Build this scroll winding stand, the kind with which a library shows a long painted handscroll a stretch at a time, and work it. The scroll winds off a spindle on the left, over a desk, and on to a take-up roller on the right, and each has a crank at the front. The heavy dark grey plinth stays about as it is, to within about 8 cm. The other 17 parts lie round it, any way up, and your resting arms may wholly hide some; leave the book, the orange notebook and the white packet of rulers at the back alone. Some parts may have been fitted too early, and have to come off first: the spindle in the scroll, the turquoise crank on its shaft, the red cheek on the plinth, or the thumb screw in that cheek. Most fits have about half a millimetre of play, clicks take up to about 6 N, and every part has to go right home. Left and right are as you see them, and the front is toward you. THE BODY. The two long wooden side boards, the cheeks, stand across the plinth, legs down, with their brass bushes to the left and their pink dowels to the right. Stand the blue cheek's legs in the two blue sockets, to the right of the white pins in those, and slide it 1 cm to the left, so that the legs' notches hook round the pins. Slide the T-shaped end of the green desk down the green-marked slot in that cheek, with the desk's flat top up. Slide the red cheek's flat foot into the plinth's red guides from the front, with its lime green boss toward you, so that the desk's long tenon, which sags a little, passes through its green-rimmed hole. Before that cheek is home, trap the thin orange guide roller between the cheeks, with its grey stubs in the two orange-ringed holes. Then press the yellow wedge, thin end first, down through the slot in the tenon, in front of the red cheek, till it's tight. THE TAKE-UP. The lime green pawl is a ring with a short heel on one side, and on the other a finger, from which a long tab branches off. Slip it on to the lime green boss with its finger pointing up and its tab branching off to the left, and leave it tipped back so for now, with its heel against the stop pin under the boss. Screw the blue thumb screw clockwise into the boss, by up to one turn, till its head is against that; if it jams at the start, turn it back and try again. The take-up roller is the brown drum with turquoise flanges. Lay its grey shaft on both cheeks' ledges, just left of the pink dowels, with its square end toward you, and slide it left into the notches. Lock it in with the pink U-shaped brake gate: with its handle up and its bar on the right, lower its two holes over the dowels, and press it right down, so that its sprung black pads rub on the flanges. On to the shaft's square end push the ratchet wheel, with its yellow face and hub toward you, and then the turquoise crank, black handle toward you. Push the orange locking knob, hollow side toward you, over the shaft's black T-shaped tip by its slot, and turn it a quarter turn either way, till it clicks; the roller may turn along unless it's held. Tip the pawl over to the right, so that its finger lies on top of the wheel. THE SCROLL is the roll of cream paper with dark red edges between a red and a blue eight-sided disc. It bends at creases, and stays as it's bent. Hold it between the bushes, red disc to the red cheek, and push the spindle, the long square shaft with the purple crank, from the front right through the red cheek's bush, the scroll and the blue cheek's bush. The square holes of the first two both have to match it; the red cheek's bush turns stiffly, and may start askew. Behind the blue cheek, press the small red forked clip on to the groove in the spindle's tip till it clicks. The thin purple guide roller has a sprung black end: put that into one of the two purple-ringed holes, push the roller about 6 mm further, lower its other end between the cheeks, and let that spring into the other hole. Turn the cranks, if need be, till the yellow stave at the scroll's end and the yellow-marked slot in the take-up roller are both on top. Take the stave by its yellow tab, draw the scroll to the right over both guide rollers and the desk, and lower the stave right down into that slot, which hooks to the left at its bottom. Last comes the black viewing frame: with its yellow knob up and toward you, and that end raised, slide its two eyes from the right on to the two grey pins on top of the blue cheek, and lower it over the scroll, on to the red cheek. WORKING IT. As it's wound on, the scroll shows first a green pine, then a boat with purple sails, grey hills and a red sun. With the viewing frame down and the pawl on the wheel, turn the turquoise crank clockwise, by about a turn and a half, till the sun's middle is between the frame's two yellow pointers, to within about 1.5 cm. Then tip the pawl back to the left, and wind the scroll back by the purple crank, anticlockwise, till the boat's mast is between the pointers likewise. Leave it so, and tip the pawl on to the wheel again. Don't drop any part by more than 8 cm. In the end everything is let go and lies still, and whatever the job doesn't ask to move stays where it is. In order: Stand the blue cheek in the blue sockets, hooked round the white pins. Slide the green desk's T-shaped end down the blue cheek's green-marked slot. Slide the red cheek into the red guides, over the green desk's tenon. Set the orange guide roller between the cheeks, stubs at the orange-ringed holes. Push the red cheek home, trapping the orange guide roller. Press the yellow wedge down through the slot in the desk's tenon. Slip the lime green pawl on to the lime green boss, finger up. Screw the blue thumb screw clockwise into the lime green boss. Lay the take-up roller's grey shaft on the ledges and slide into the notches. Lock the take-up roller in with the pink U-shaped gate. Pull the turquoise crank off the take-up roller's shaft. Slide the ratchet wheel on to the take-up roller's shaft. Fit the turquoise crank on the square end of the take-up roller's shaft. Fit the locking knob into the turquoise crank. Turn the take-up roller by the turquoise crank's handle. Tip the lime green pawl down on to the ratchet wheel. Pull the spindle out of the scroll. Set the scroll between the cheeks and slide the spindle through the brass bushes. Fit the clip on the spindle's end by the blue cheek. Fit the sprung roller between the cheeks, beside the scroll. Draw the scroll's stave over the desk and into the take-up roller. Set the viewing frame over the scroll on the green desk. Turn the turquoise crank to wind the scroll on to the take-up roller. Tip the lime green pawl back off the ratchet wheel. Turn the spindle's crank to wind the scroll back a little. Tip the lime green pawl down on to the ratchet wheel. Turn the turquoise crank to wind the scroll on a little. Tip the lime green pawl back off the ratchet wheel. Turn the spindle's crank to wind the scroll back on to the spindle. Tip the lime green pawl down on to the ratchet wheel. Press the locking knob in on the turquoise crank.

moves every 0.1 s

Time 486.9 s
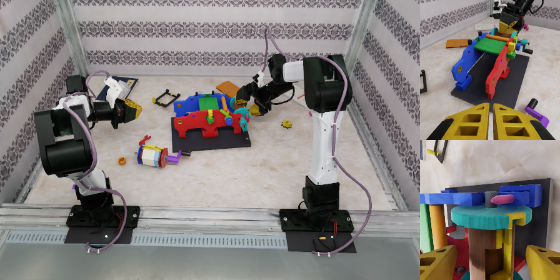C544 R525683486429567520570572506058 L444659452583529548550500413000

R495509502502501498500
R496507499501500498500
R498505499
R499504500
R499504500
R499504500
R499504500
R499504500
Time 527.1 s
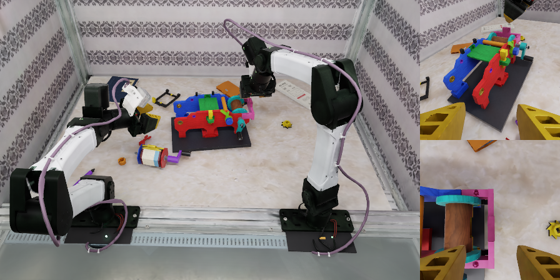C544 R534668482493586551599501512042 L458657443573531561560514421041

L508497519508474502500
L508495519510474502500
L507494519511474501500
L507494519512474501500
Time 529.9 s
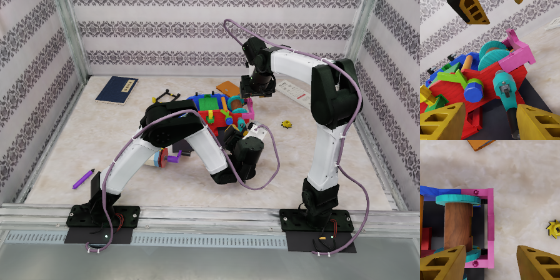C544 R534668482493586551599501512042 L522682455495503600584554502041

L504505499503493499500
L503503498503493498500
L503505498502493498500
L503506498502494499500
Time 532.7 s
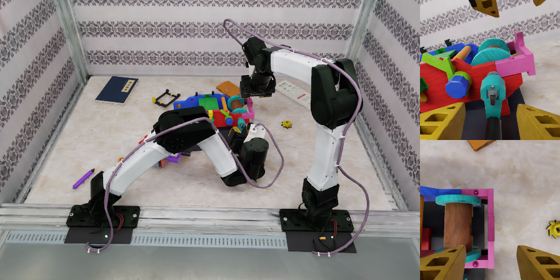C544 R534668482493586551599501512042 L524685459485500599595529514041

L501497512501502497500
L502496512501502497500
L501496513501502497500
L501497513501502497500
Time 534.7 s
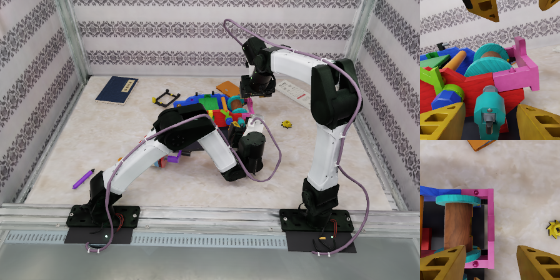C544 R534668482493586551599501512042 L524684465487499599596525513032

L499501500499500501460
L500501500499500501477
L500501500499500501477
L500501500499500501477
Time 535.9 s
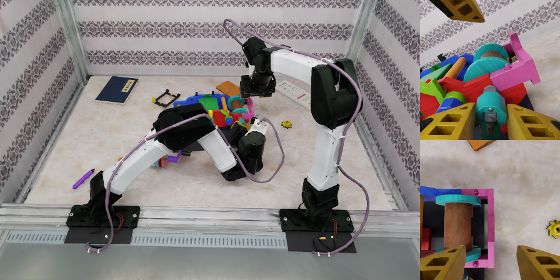C544 R534668482493586551599501512042 L524684465487499599584553511023

L500500500491500573490
L500501500491500575490
L500501500491500576490
L500501500491500576490
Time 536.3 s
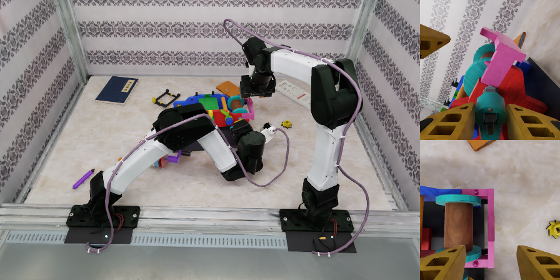C544 R534668482493586551599501512042 L524684465488499599534594505023

L500501500491500577490
L499501500491499577490
L500501499493500557490
L500502499495500538490
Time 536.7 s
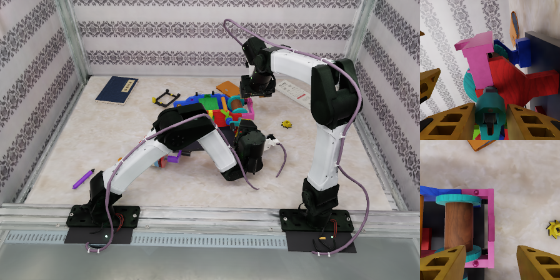C544 R534668482493586551599501512042 L524684465488499599475597497023

L500502499497500521490
L500501499498500514490
L500501499499500509490
L500501499499500507490
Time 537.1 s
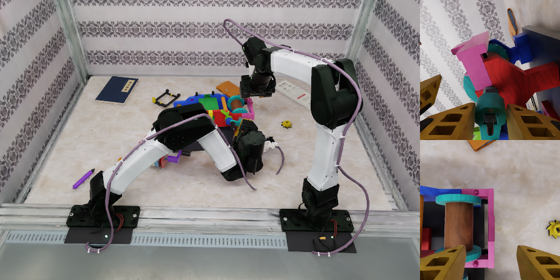C544 R534668482493586551599501512042 L524684465488500599464593496023

L500501499499500505490
L500502499499500503490
hold
hold
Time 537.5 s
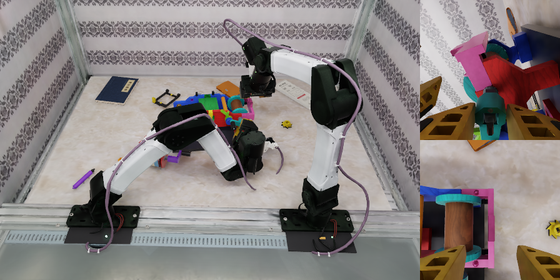C544 R534668482493586551599501512042 L524684465488500599461592496023

L501500497500500497490
L503500495501499493490
L503500494501499492490
L502500495502500493490
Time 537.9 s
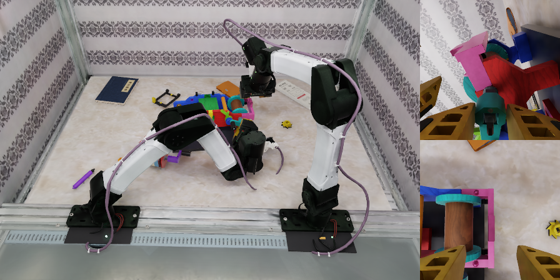C544 R534668482493586551599501512042 L524684465488500599462592495023

L502500494503501493490
L502500493502502494490
L502500493501504493490
L503500492500502492490
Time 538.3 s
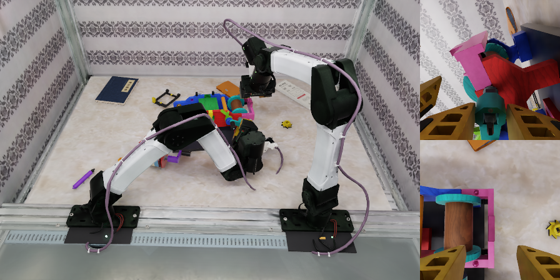C544 R534668482493586551599501512042 L524684465488500599462592496023

L503500491498501493490
L503500490500499494490
L503500489501498495490
L503500490503499495490
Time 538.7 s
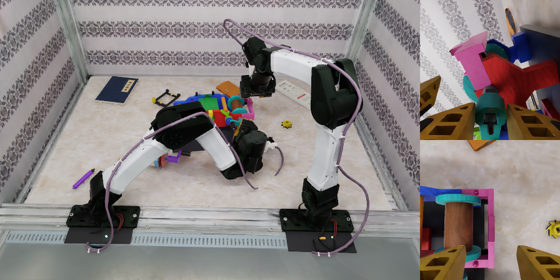C544 R534668482493586551599501512042 L524684465488501599462592494023

L504500490504501495490
L504500491504501494490
L504500491504501492490
L503500492503501492490
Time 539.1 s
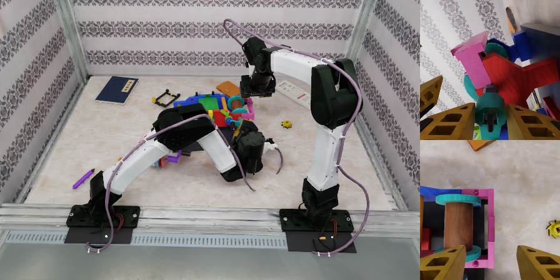C544 R534668482493586551599501512042 L524684465488499599460592496023

L503500492503501492490
L503500492503501492490
L503500492502500492490
L502500494502500494490
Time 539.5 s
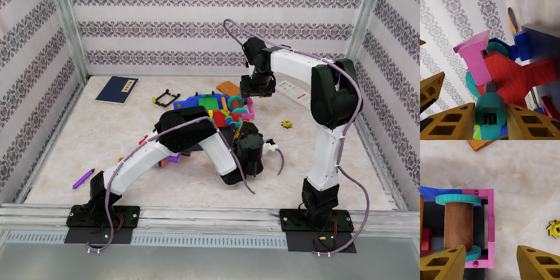C544 R534668482493586551599501512042 L524684463488498599463593497023

L502500498501500495490
L502500500501501497490
L502500501
hold
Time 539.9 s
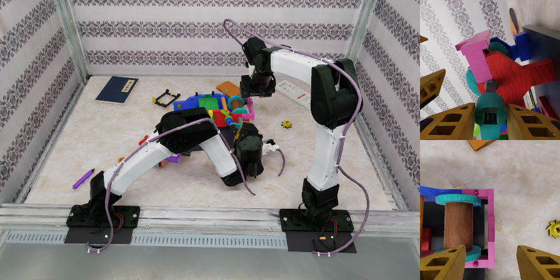C544 R534668482493586551599501512042 L525684462488497599466594498023

hold
hold
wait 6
L501500498499499500490
L500500494497498500490
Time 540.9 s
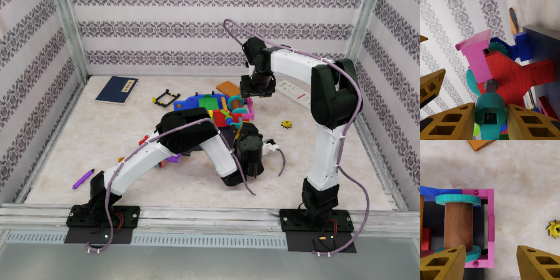C544 R534668482493586551599501512042 L525684462487498599468595498023

L501500492497499500490
L501500490498501501490
L501500488498503503490
L501499486499504504490
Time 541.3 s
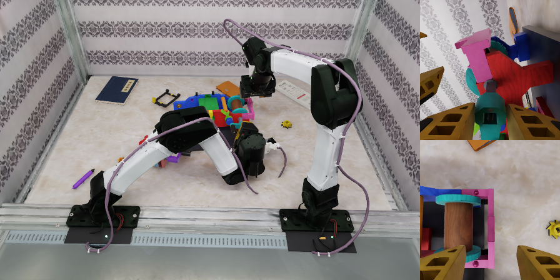C544 R534668482493586551599501512042 L525684462486499599471596497023

L501499484498503504490
L501498482498502504490
L501498483499500504490
L500497485499499503490
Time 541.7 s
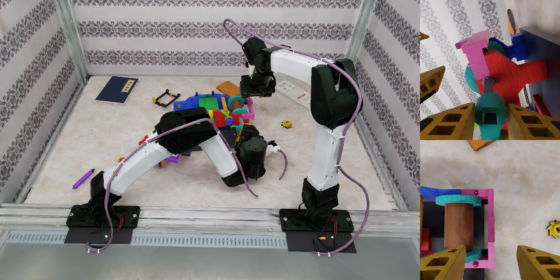C544 R534668482493586551599501512042 L525685460486499599470595497023

L500497486499500504490
L500498488499501504490
L499497491499502503490
L496496495500502502490
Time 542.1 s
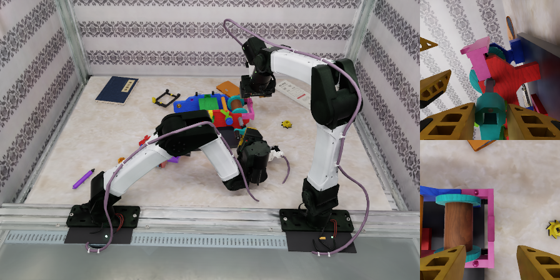C544 R534668482493586551599501512042 L528686456491500600467594497023

L490495501
L489493502
L491490502500497498490
L493488502501498497490
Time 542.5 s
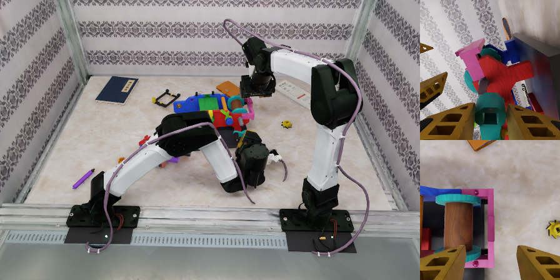C544 R534668482493586551599501512042 L527688455492500600463593497023

L494487502501498496490
L496487502501498496490
L498489503501498497490
L498493503
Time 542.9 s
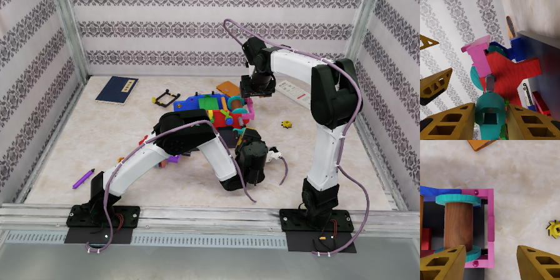C544 R534668482493586551599501512042 L527685455492500600466594498023

L498498502
L498500501
hold
hold
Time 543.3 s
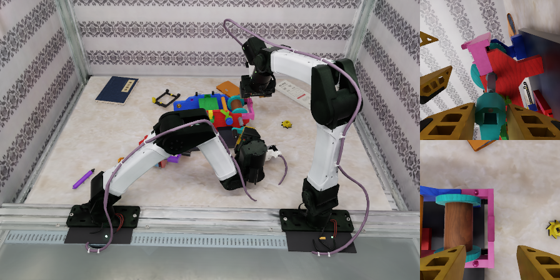C544 R534668482493586551599501512042 L526684456491499600466594497023

hold
hold
hold
R504487495499497499500 L494495498498501498490
R508473489498494498500 L486490496497502496490
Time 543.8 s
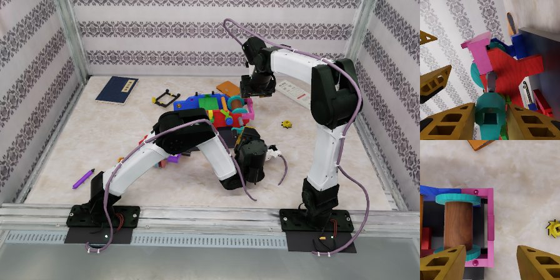C544 R534667482493586550599501512042 L525683455490500600467594497023

R511461484498492497500 L479485494496502495490
R509467485499493498500 L485490495497502496490
R514467480497488496500 L483496495495504496490
R518466478495482494500 L478501494493505496490
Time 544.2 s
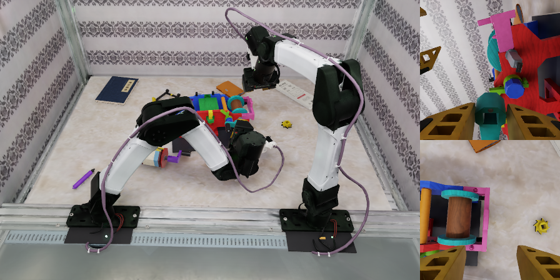C544 R536658479494587549598496519042 L519676454491502600475597495023

R521465479494478492500 L468498492490507493490
R520467478494475491500 L464491493488507488490
R514479478494479493500 L472497495490506489490
R513486478493479493500 L471503495488506489490
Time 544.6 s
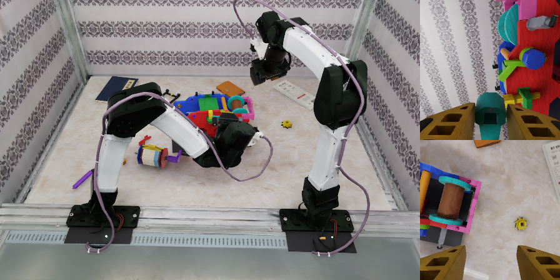C544 R542650477494589544592488537042 L509667452497510599489599490023

R513488480493478493500 L468509494486508490490
R511488484495481494500 L471512494487507493490
R511490486494479494500 L469504495486507489490
R511495486493477493500 L469502494485508486490
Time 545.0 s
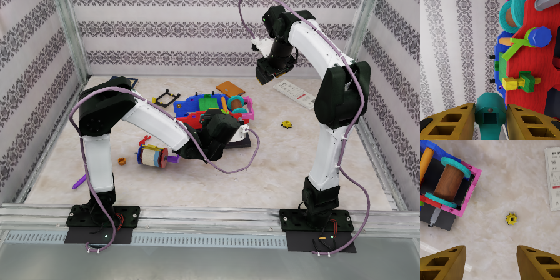C544 R546645474493591541583483552042 L499665451505519598501598481023

R509498489493482494500 L474508494487507491490
R510502490492480493500 L473506494487507489490
R510505490491478492500 L473508493485508488490
R513506491491475491500 L465508492483509486490
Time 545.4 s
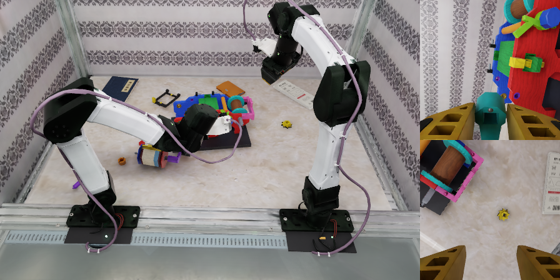C544 R549644474495593536571478567042 L489660451513526595515595472023

R514506491491474491500 L463503492482509483490
R513508491490472491500 L467505492481511482490
R513510492490472491500 L469511491480512483490
R512513493490472490500 L472515489479513484490
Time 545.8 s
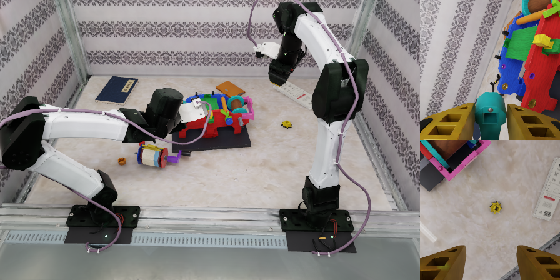C544 R554646474498596530551475582042 L475654451525532592535585461024

R512515493490472490500 L475516488479514484490
R513517495490472490500 L479517487478515484490
R515518496490472489500 L482518486478516484490
R516521498490473489500 L486519485478517484490
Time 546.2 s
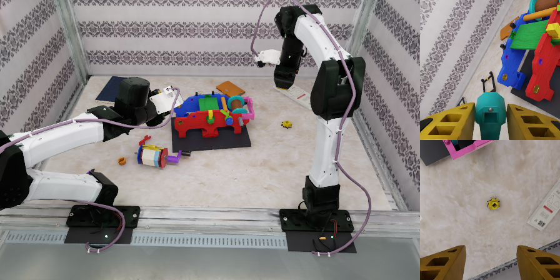C544 R557650474501597524526477594042 L462651452536536586548572450024

R516524499491473488500 L490520484479518483490
R516528499490473488500 L493519484479518483490
R517533500490473488500 L496517484479519482490
R516537504491474488500 L497514484480519480490
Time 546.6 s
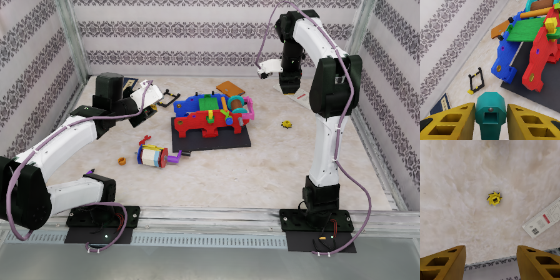C544 R561657475507598518499482598042 L452653452546540579555557439024

R516539507492474488500 L498509484481519479490
R514538509493477489500 L498506486481520477490
R513536509493478490500 L499503487482521476490
R512533508494482492500 L498501489483521474490
